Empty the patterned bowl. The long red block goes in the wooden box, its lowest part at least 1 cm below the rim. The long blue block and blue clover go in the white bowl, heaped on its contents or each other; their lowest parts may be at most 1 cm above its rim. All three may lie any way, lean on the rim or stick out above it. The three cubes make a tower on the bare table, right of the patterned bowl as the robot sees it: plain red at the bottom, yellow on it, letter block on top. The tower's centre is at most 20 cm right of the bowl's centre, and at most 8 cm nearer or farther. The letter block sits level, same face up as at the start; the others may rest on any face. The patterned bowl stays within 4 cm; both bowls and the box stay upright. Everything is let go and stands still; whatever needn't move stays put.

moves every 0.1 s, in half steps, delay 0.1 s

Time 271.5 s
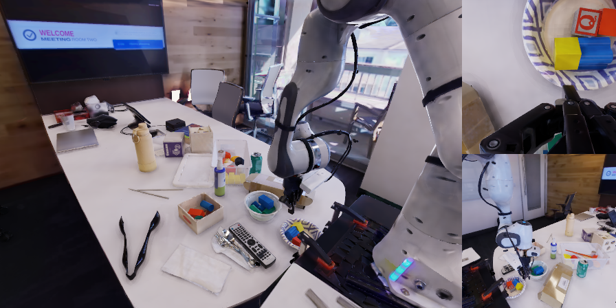C527 R560644414509599494426503432000e565476381

R510520482486496496500
R508518482488496496500
R504512484490496498500
R502508486490496498500
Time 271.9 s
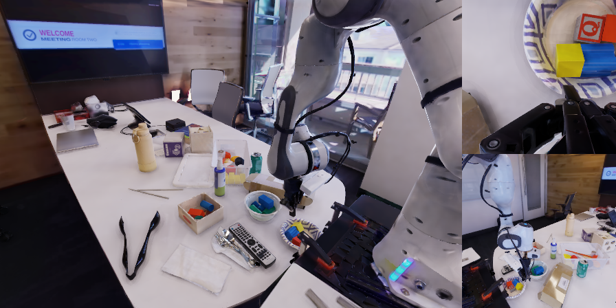C527 R561647413511599491427502432000e563478382

R500504488490496498500
R500502488492496500500
R498502488492498500500
R500502490494498500500
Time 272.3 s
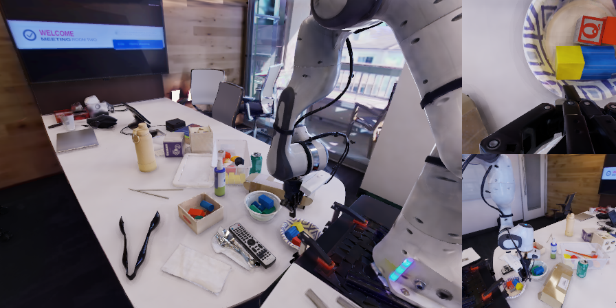C527 R562647412512599490427502431000e563478383

R500500494
hold
hold
hold
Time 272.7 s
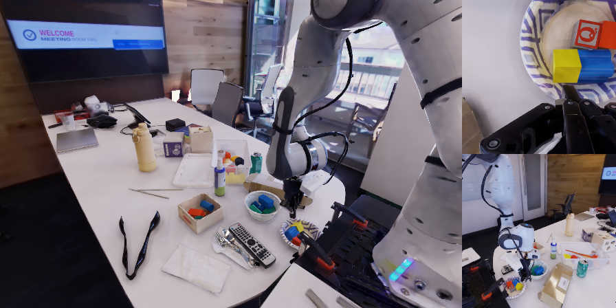C527 R562647411512598488428500431000e563478383

hold
R502508498
R504518494500498500500
R508526492
R508530490
R506530492
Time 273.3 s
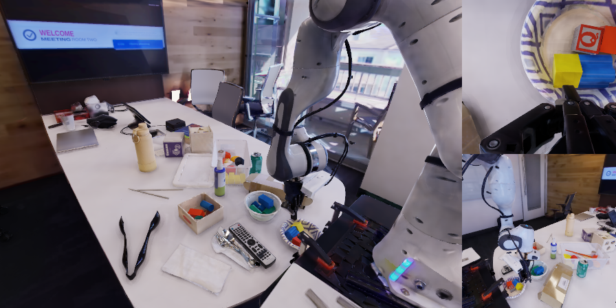C527 R563649410513598487429500430000e562479383

R504528494
R504526496
R504524496
R506522496504500504500
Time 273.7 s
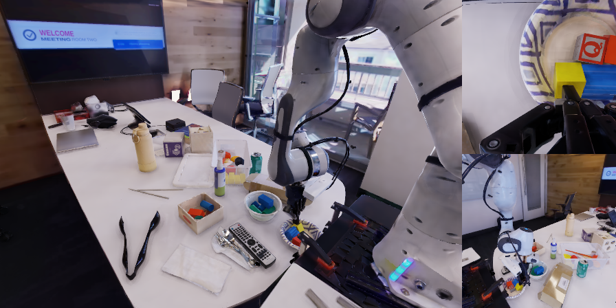C527 R565652408514598486429500430000e562482386

R508520496504500504500
R508504496506500504500
R508490496506502502500
R502468492508502500500
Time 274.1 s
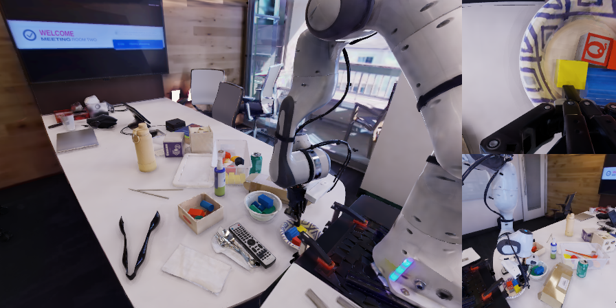C527 R566654407513598485429499430000e563483387

R494446486508504500500
R467420467508504498540
R439398451510508498540
R443414449506508498540
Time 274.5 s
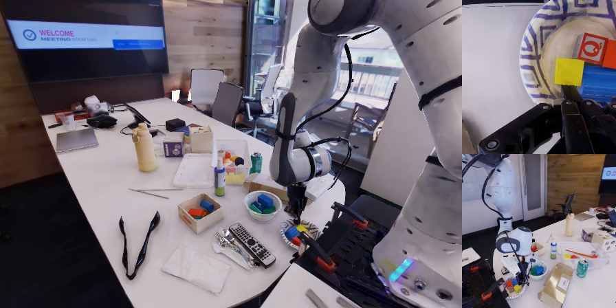C527 R564650407514598487429500429007e562480384

R461436455504508500539
R489460470502508500531
R510478484502508500523
R516486492502508498514
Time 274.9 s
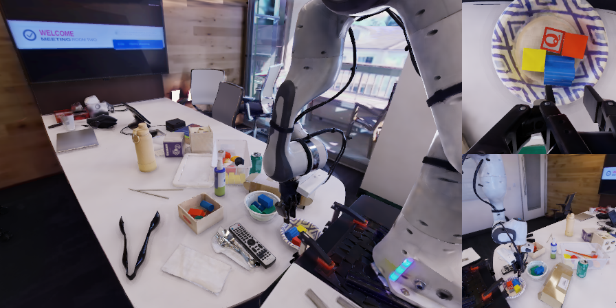C527 R556642402514598489429502429041e561473373

R512488492502508500505
R504488492
R498488492
R494492496
